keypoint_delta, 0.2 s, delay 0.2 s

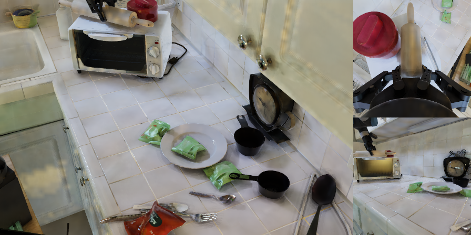R -266 670 1474, 29 94 -18, -51 0 -86, 55. Camera 903, -1 62 78, 100 1 0

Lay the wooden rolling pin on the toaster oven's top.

R500505500480500465520501535
